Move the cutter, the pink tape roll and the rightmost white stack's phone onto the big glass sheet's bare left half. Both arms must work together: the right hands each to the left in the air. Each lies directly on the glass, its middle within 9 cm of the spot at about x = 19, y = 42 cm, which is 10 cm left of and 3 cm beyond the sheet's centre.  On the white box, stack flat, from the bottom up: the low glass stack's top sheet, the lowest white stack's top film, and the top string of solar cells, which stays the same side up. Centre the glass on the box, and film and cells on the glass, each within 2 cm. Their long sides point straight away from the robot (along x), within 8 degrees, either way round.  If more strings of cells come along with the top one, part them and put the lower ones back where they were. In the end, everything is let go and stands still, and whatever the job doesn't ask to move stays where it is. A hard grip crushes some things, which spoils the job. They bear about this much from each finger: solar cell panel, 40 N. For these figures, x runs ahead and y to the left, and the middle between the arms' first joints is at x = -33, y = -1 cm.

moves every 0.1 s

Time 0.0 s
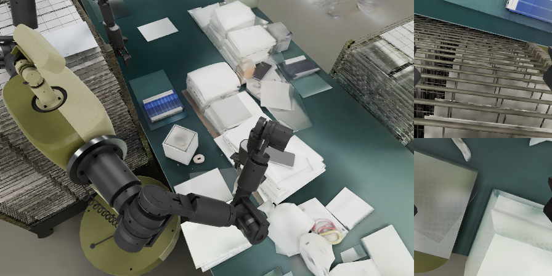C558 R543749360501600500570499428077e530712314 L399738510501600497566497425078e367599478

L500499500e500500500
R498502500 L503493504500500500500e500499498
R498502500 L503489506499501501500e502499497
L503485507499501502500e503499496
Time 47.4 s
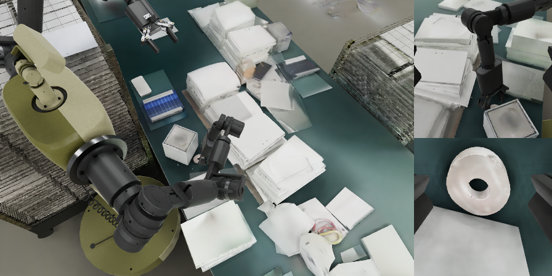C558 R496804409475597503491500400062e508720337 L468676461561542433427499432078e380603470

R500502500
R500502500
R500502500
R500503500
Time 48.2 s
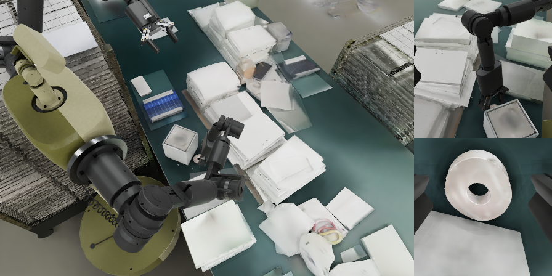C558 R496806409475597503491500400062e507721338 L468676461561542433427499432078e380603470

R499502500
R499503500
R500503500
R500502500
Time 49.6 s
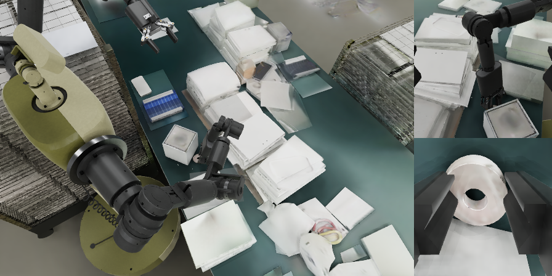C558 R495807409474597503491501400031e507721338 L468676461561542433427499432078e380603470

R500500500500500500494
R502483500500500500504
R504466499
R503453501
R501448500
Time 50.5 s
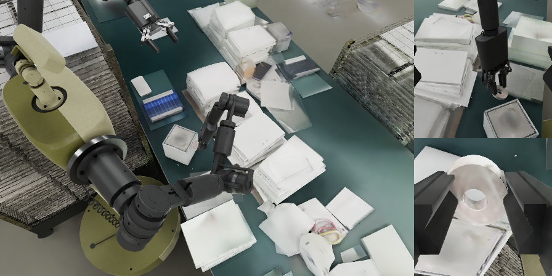C558 R496769409474597502491500400031e515711342 L468676461561542433427499432078e380603470

R499449503502499501500
R498451505504498502500
R497457508508498504500
R496462511511498505500
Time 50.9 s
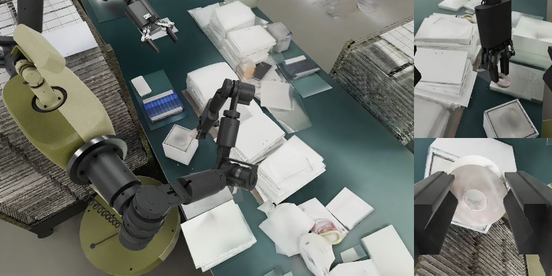C558 R495749412470595511493509401031e518705344 L468676461561542433427499432078e380603470

R494469513513497506500
R492473516515496508500
R492474516516496508500
R493474516517496508500
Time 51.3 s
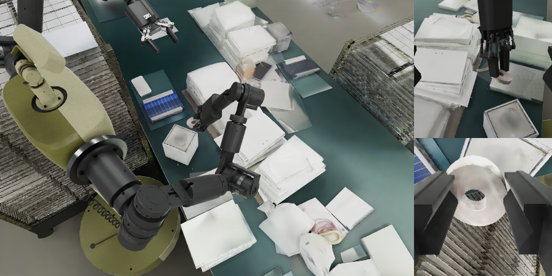C558 R491737418459587529497530405031e520707341 L468676461561542433427499432078e380603470

R492475516517496508500
R492475516516496508500
R492474517516496509500
R492474516516496509500
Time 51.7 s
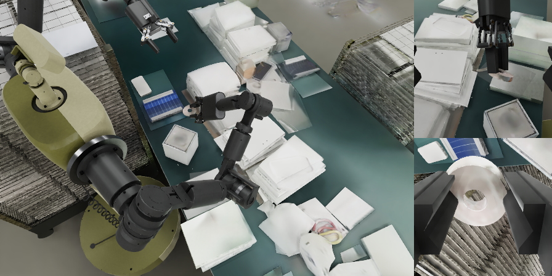C558 R488726425446571545498553415031e519711338 L468676461561542433427499432078e380603470

R492474516516496509500
R492474516516496509500
R492474516516496508500
R492475516516496508500
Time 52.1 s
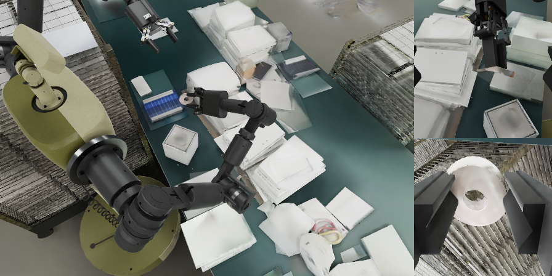C558 R485715432436552556496571430031e515715337 L468676461561542433427499432078e380603470

R492474516516497509500
R491473516516497509500
R492473516516496508500
R492474516516496509500
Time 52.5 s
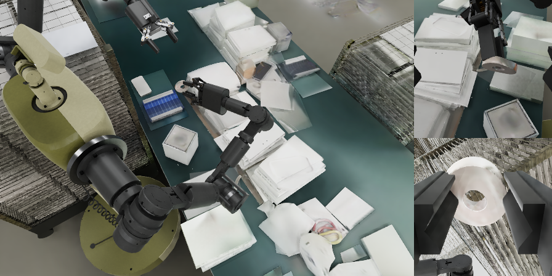C558 R481704439427528562490586449030e510718339 L468676461561542433427499432078e380603470

R492474515516496509500
R492473515516496509500
R492472516516495509500
R492473516516495509500
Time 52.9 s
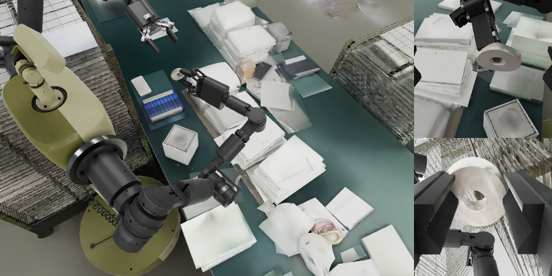C558 R478693446420503561481594470030e504718345 L468676461561542433427499432078e380603470

R491472515516496509500
R491472515516496509500
R492472516516496508500
R493473516516496508500
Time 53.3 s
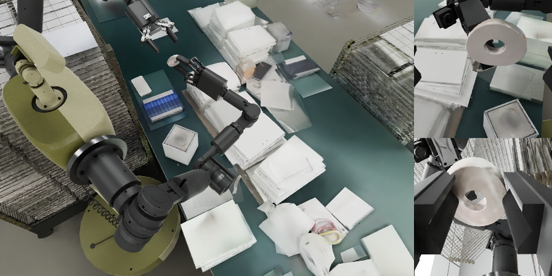C558 R475683452419482555472595490030e501713353 L468676461561542433427499432078e380603470

R495483508509497505500
R498494501502499502500
hold
hold
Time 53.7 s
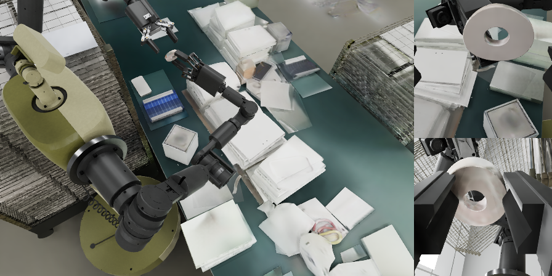C558 R473679454418474551468595497030e500709357 L468676461561542433427499432078e380603470

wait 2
L502501495497501502500e504504502
L508502484492503507500e512512504
L511503475488505510500e517518505
L507503477490504508500e514515504
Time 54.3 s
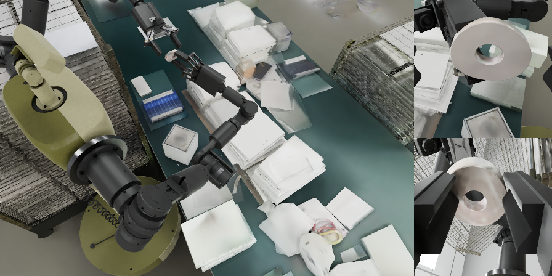C558 R473679454418473551468595497030e500709357 L471677454555540426425483436078e384607471

L502502489496502504500e506506501
L501500498
hold
hold
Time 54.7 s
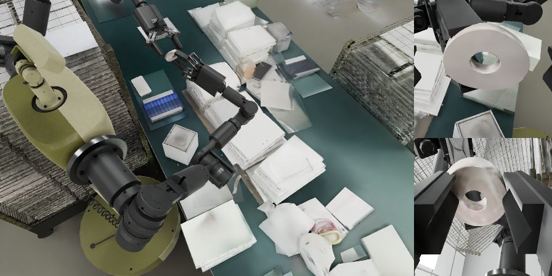C558 R473679454418473551468595497030e500709357 L472677453553539425425481437078e386609471

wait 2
L500500498e500499499
L501502495e501499497
L501502495e501499496
L501501497e500499498
hold
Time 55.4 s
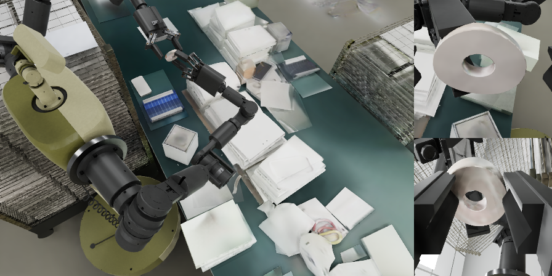C558 R473679454418473551468595497030e500709357 L472678451553539425425480437078e386608471

hold
hold
hold
L500500500500500500460
L500500501500500500460
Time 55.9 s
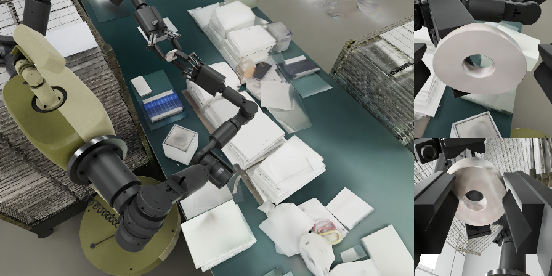C558 R473679454418473551468595497030e500709357 L472678451553539425425480437068e386608471

L500500500500500500460
L500500500500500500476
L500500500500500500477
L500500500500500500477
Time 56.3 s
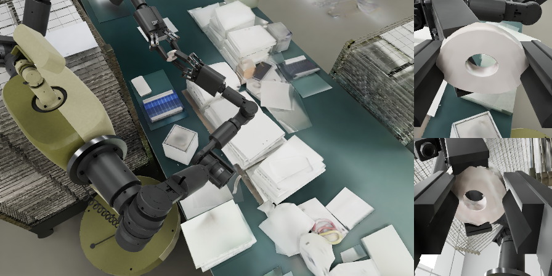C558 R473679454418473551468595497030e500709357 L472678451553540425425480437048e386608471

hold
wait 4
R500500500500500500526
R500500500500500500526
R500499500500500500521
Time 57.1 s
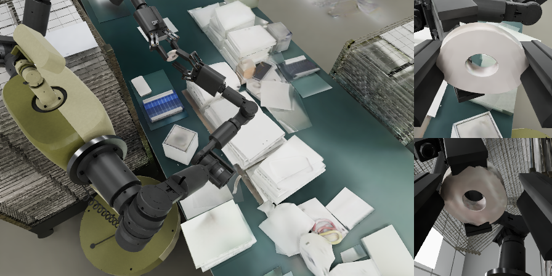C558 R473679454418473551468595497051e500709357 L472677451553539425425480437048e386608471

R500500500500500500507
hold
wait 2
R504501496
R507502491
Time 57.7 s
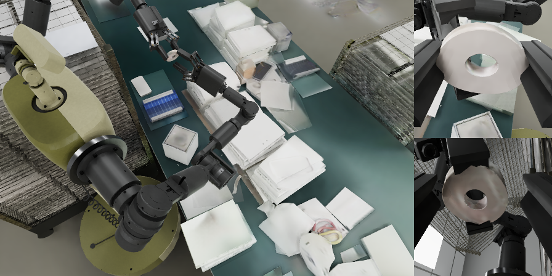C558 R474679453418473551468595497053e500709357 L472677451553539425425480437048e386608471

R508502490
R504502494
R513489483500500500515
R523476469500500500515
